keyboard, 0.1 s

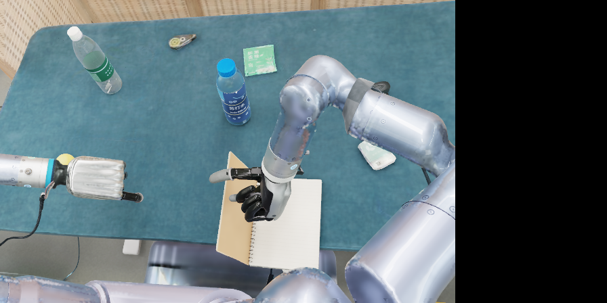R -114 662 261, -91 22 36, 21 97 -7, 81, tips -26 81 127, -36 155 133, -33 84 76, -47 88 63, -61 83 52. L -362 728 288, -10 100 0, 99 10 -13, 82, tips 4 83 129, 18 153 144, 24 80 83, 42 84 81, 55 82 65. Camera 858, -14 88 45, 99 16 0

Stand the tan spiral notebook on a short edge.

R> d4 f1 s6 e1 j1 x1 L> a13 r7 w2 x2
